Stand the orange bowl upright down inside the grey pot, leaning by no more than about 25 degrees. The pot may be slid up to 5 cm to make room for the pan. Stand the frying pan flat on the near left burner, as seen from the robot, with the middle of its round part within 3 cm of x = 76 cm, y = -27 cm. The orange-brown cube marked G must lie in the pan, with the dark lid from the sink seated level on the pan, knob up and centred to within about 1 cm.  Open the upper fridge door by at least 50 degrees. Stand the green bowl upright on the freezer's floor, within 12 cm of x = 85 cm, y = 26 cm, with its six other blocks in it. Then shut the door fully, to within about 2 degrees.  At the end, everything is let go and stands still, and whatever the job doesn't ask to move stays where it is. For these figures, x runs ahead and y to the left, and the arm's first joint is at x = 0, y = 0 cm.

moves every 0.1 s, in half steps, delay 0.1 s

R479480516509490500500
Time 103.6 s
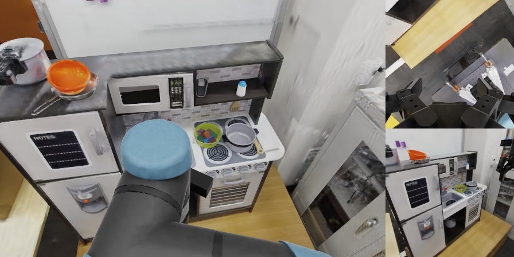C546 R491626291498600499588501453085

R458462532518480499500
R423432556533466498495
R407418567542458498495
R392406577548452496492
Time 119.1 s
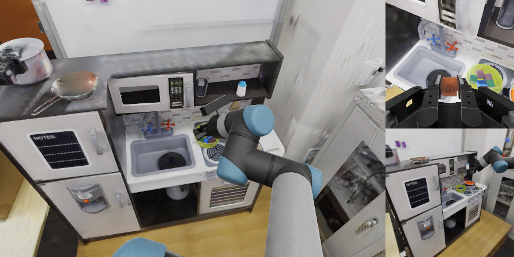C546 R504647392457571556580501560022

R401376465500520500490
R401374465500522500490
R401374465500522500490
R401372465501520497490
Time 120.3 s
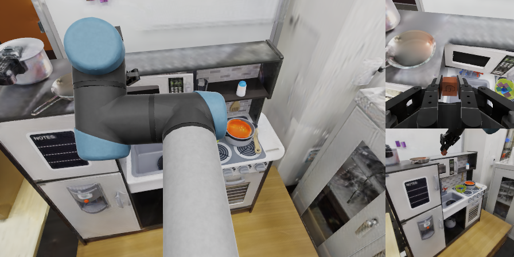C546 R445591374479572566595499531022

R384470472
R409478479
R453490489
R478494494
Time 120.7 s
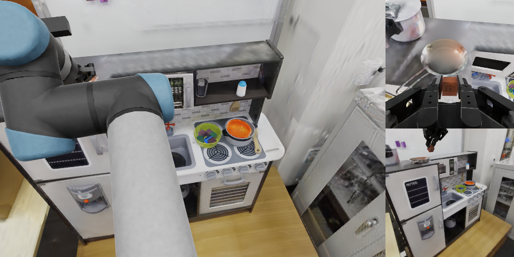C546 R428587369479572566595500531022

hold
hold
R499496498
R499496498
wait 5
R490504524497500499490
R481512549495498498490
R466528587489496497490
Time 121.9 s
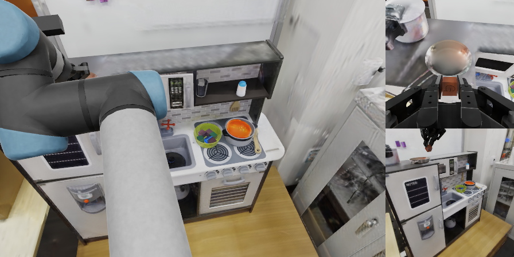C546 R426588373479573565595500531022

R460542606484494495490
R464558597486496496490
R475566571491498496490
R487568539
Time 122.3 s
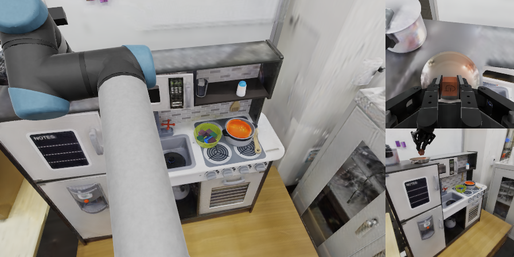C546 R420595389479578559594500533022

R492560527
R498540513
R499524507
R499512503497498499516
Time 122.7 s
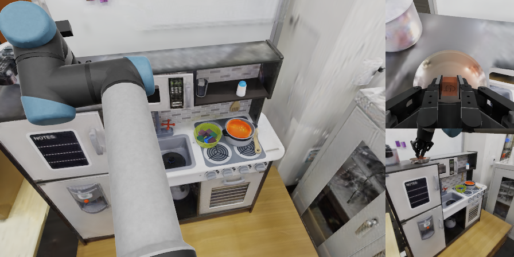C546 R419602391479578559594500533022

R499512503497498499516
R499510503498500501516
R502508504500500500508
R503504501
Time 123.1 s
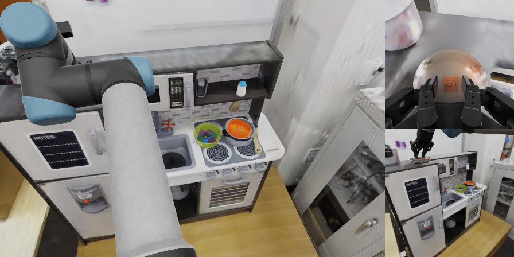C546 R419603392479579558594500534038

R503502501
hold
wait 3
R502472492
R507442483
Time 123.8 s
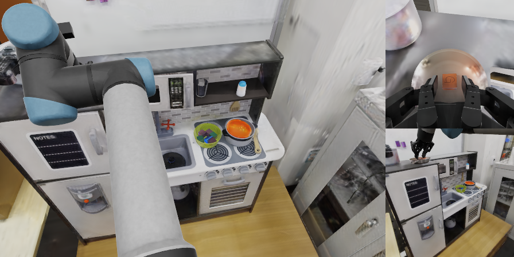C546 R419603392479579558594500534038

R519422451
R530420426
R548454387
R558482368
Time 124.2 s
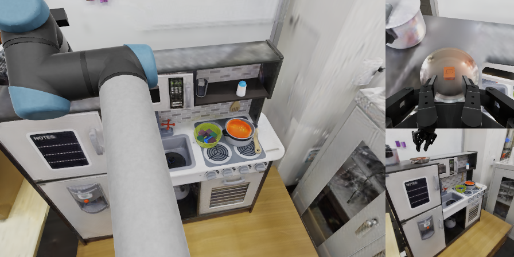C546 R424591381479579557594500534038

R560530360508502502500
R554550370514502504500
R539594401523502508500
R528616426528502510500
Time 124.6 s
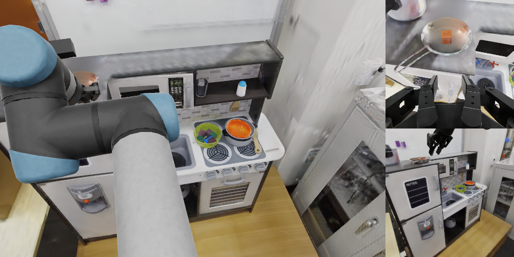C546 R434600357478575563594500533038

R515636453534504511500
R511634462535504510500
R506610474530504509500
R504586477523502508500
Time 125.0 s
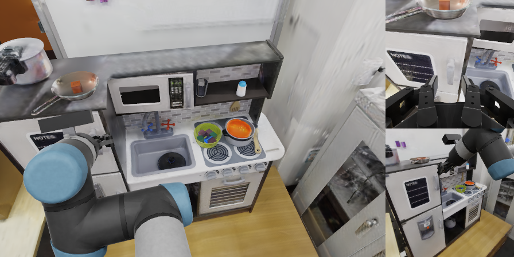C546 R436625350475559577595500531038

R500542488512502505500
R500520496
hold
hold
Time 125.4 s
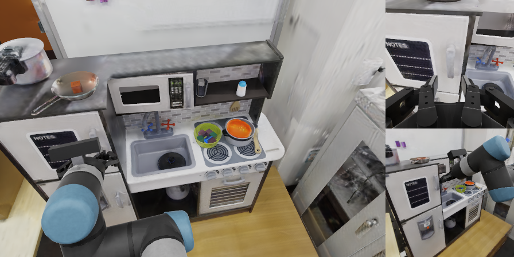C546 R437630349475554580595500530038

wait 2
R492512523503508501500
R484526545505518502500
R478538564507524501493
R479540566507524501493
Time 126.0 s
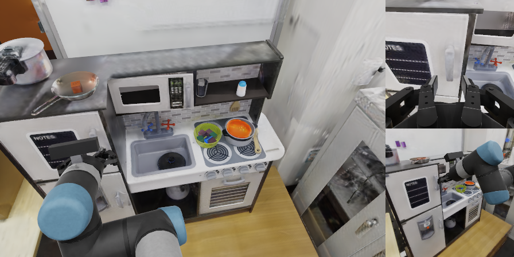C546 R435634355481552583598500522037

R483532557505514502491
R488526545503506501500
R495512523
R497504511
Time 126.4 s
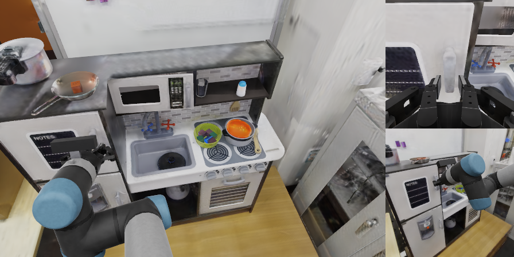C546 R432640364487550585599500516028

hold
hold
hold
hold
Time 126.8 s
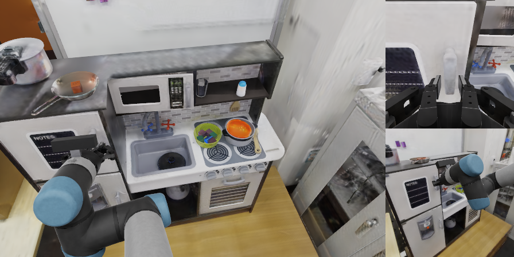C546 R432639364487550586599500516028

R501500497500502500472
R501500497500502500472
R500500488500506500474
R500500484500506500482
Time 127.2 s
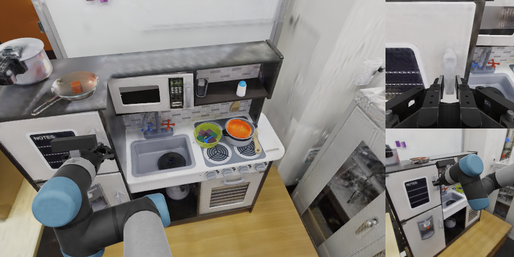C546 R432639364488550586599500514017

R498500480498504501482
R498500480498502501482
R498500480499504503490
R499500482502510504490
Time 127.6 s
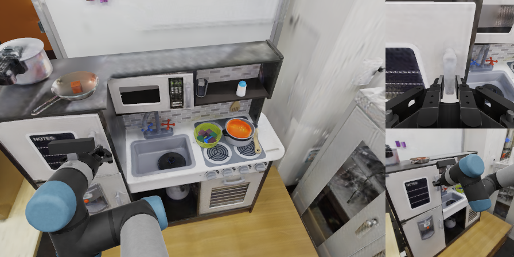C546 R432639361490550586599500511017

R499500485502512504490
R500500487503508494490
R500500487505500488490
R500500488507496487490
